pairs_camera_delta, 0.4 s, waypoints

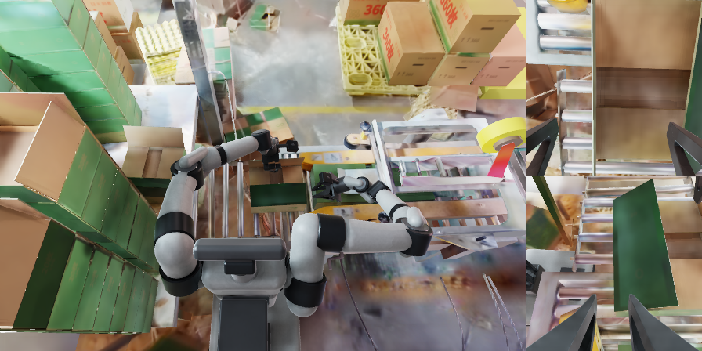R 198 68 1183, -81 30 51, -4 -89 45, 26. L 45 -59 1261, 22 44 87, 5 89 -46, 89. Camera 1250, 0 -47 -88

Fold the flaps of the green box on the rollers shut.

R: position x=-1 y=+0 z=+0 rotation rx=+0.1 ry=+0.1 rz=-0.1 grip=+1 | L: position x=+8 y=+51 z=+1 rotation rx=-0.5 ry=+0.9 rz=+0.2 grip=+1
